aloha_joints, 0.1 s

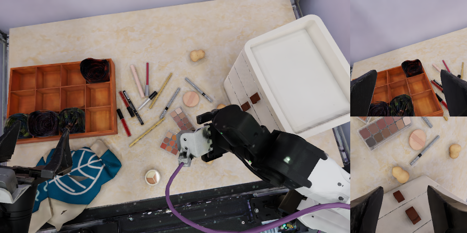R joints 43 72 58 -40 3 -55, 260 -118 173, 45 37 -81, 88 0 48, 62. L joints 1 28 29 8 19 6, 276 263 318, 94 -30 13, -29 -95 -15, 89. Camera 157 6 764, 23 -4 -97, -16 -99 0
[0.013, 0.494, 0.504, 0.144, 0.333, 0.102, 0.99, 0.745, 1.248, 1.016, -0.703, 0.045, -0.954, 0.69]

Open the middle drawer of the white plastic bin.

[0.013, 0.494, 0.504, 0.144, 0.333, 0.102, 0.99, 0.667, 1.582, 1.193, -0.847, 0.219, -1.294, 0.68]
